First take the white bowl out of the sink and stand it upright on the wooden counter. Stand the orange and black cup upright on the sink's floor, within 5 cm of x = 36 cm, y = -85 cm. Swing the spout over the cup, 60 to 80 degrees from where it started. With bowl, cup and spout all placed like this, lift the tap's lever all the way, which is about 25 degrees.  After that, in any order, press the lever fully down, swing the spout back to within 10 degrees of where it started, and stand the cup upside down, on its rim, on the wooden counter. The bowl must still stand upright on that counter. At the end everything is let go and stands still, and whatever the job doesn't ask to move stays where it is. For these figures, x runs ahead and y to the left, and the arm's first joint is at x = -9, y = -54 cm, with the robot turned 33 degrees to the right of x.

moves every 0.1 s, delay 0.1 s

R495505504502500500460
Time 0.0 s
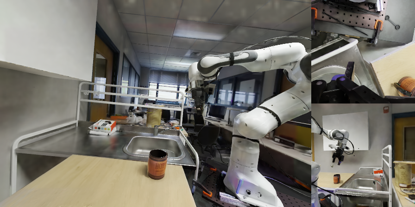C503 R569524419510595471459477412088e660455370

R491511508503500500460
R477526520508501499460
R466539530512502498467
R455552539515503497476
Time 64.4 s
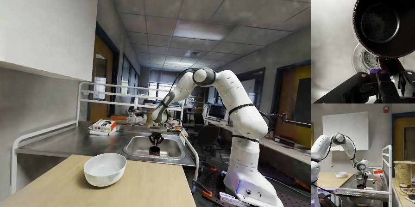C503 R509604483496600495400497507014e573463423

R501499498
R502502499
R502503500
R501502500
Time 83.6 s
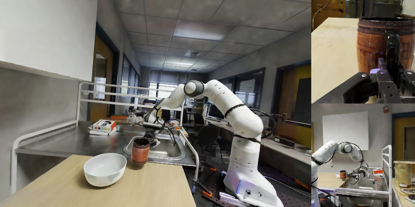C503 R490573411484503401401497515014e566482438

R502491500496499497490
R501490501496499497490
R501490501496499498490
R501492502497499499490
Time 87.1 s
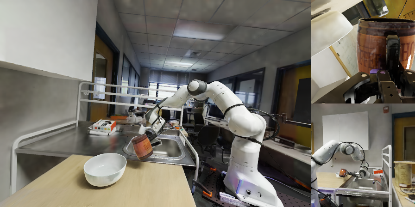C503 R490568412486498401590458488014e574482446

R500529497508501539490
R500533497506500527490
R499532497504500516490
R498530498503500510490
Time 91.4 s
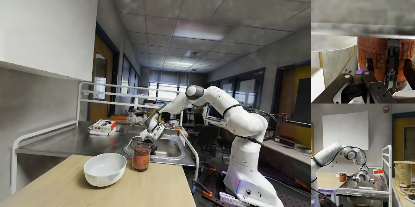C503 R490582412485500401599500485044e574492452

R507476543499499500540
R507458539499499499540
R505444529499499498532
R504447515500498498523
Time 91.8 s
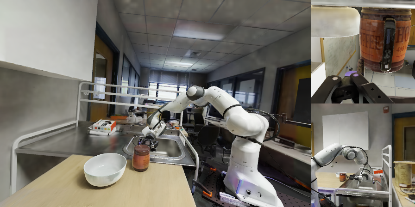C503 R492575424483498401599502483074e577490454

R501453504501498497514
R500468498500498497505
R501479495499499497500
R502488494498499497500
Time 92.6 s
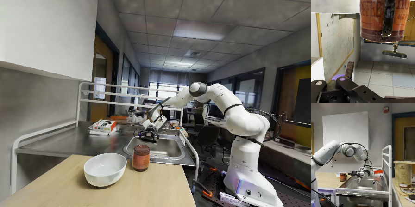C503 R492565425486500401599502486088e580485452

R500492498
R500494499
R500497499
hold
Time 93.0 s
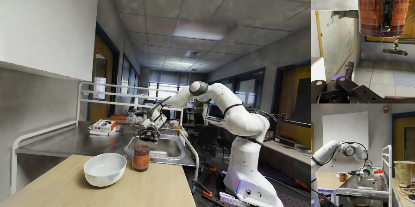C503 R492563425486500401599500486088e580483452

hold
R499502501
R499502501
R499502502
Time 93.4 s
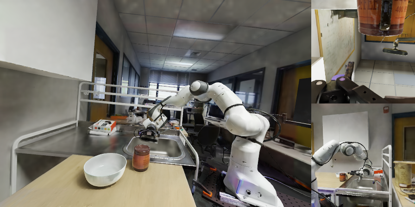C503 R492563424486499401599499486088e580483451

R499502502
R499502502
R499502501
R499502501
R499502501
R499502501
R499502501
R499502501
R498502501
R498502500
R498502500
R498501500
R498501501
R498500501
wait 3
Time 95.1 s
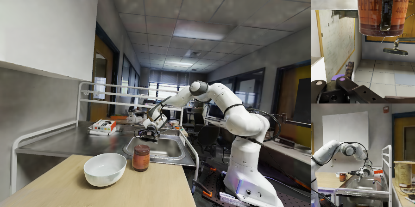C503 R492563425485499401599499485088e580483452

hold
hold
hold
hold
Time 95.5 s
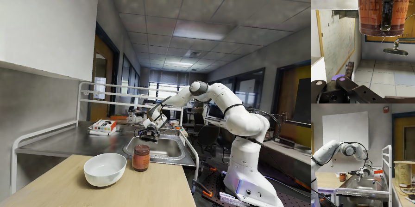C503 R492563425485499401599500485088e580483452

done
